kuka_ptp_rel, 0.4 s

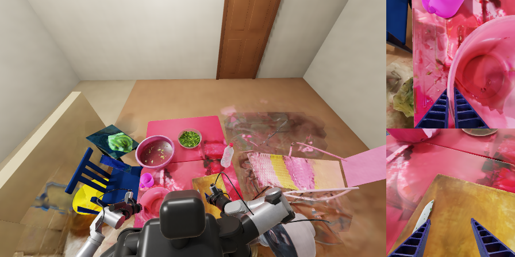R joints -58 -86 110 -139 39 47 23, 312 -190 101, 71 40 -58, 47 -88 -2, 65. L joints 31 63 18 -142 63 64 58, 246 305 117, 40 -23 -89, 2 -97 26, 10. Camera -47 -60 1240, 66 -5 -75, -9 -100 -2

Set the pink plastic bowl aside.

R: PTP_REL {A1 29.62, A2 18.19, A3 -4.39, A4 4.38, A5 24.93, A6 24.33, A7 -5.94}
R: GRIP(56.7)
L: PTP_REL {A1 3.51, A2 -2.28, A3 -1.17, A4 3.47, A5 0.21, A6 -4.08, A7 7.02}
L: GRIP(0.0)
